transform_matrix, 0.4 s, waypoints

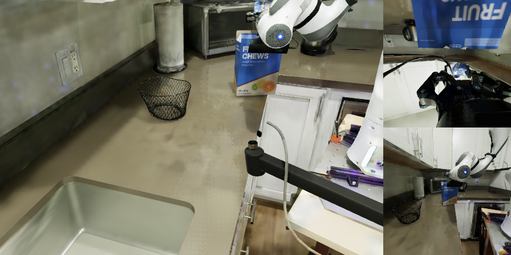R 492 -197 318, 53 -85 -2, 85 53 0, 56. Camera 5 924 540, 50 -69 -52, -81 -59 0
matrix: -0.010 0.850 0.526 0.492 0.022 0.526 -0.850 -0.197 -1.000 0.003 -0.024 0.318; gripper: 0.056

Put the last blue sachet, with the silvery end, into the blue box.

matrix: -0.008 0.850 0.527 0.490 0.022 0.527 -0.849 -0.195 -1.000 0.005 -0.022 0.312; gripper: 0.017
